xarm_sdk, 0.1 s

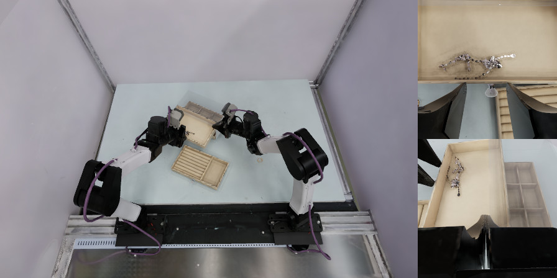R 396 1 125, 48 86 -15, 87 -49 -1, 0. L 367 158 102, 72 -42 -55, -49 -87 2, 52. Camera -177 4 972, 51 2 -86, -1 -100 -3
right.set_servo_cartesian([396.4, 0.9, 124.7, -177.6, -81.4, 58.5])
right.set_gripper_position(0)
left.set_servo_cartesian([367.0, 158.2, 101.7, 178.2, -56.3, -27.9])
left.set_gripper_position(506)

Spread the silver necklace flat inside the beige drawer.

right.set_servo_cartesian([393.5, -3.9, 109.4, -178.9, -78.1, 59.0])
left.set_servo_cartesian([385.5, 148.4, 101.1, 178.5, -55.8, -28.8])
left.set_gripper_position(512)
